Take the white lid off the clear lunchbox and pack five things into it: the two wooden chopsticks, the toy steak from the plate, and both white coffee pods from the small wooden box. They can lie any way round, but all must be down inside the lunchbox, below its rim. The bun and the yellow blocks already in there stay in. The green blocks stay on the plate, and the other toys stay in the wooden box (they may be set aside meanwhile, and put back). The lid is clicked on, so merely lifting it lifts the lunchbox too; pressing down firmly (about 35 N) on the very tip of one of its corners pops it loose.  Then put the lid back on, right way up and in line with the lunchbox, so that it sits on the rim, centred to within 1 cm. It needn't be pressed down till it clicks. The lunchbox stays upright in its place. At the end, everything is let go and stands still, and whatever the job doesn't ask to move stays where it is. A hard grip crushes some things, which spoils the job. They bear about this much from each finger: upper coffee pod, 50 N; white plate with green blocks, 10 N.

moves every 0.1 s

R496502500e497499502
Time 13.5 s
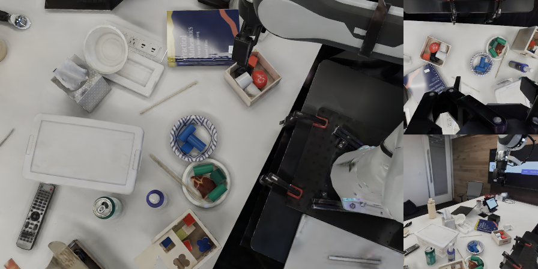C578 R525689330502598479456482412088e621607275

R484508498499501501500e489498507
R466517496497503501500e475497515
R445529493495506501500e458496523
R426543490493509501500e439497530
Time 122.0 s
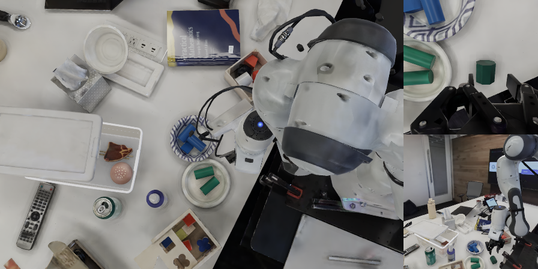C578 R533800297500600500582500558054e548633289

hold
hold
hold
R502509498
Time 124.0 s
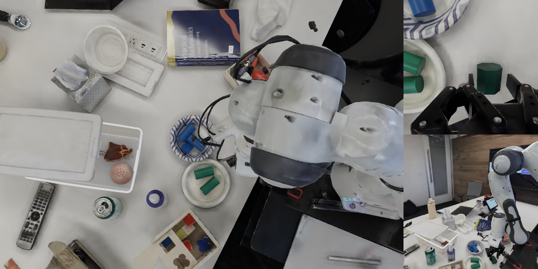C578 R534812295500600500582500557054e537647285

R499501501
hold
hold
hold
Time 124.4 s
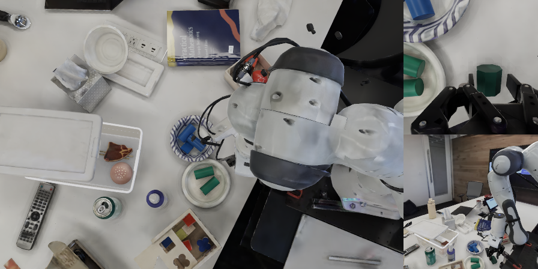C578 R534812296500600501583500556054e537647285

hold
hold
hold
hold
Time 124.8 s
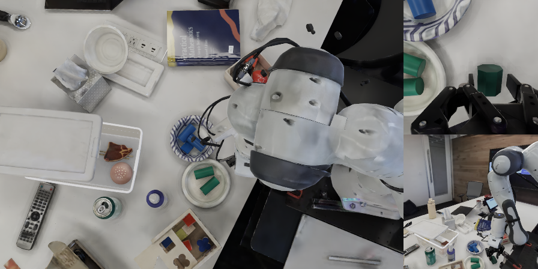C578 R534812296500600501582500557054e537647285

hold
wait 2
R501500501499500499460
R501500500499500499460
R501500501500500499460
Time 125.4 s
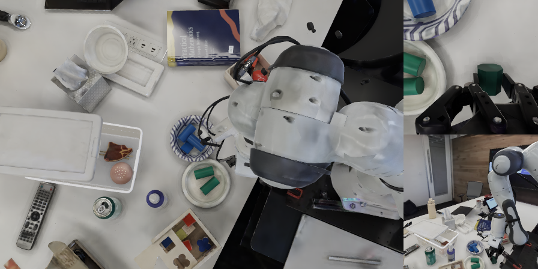C578 R534812295500600500582500557039e537647285

R501500501500500499460
R500500501500500499463
R500500501500500499463
R500500501500500499463
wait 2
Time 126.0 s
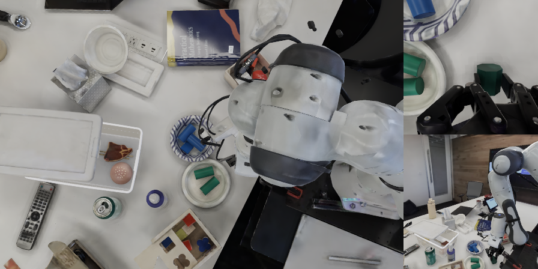C578 R534812295500600500582500557037e537647286

hold
hold
hold
hold
